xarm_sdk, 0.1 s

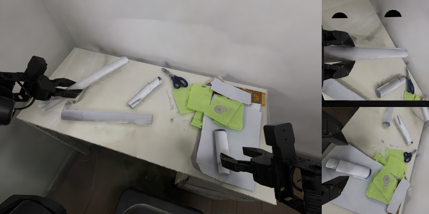R 339 -166 153, 38 34 -86, 52 -85 -10, 81. L 442 514 124, 62 -20 -75, -51 -84 -20, 39. Camera 143 28 701, 48 14 -87, 29 -96 0
right.set_servo_cartesian([339.3, -166.1, 152.9, -173.1, -30.3, 28.2])
right.set_gripper_position(640)
left.set_servo_cartesian([441.8, 513.6, 123.7, -165.3, -38.7, -40.7])
left.set_gripper_position(305)

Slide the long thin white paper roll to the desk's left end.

right.set_servo_cartesian([322.6, -181.2, 136.5, -169.1, -29.7, 16.6])
right.set_gripper_position(647)
left.set_servo_cartesian([444.2, 582.9, 116.3, -167.4, -39.2, -25.9])
left.set_gripper_position(272)
